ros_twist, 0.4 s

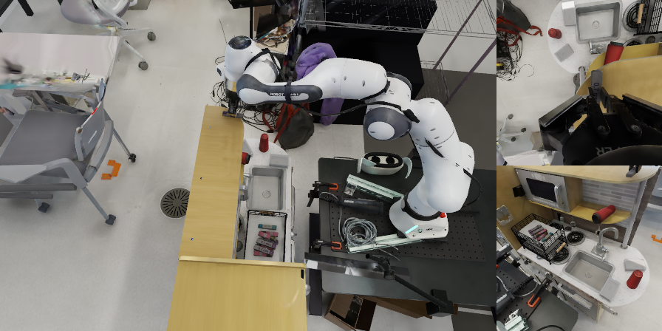R 733 -238 449, 9 0 -100, 4 100 0, 18. Camera 572 594 1469, 6 -51 -86, -99 -12 0

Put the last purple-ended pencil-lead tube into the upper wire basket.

twist: {linear: {x: -0.175, y: 0.155, z: 0.021}, angular: {x: 0.00, y: 0.00, z: -0.03}}
gripper: {position: 0.000}
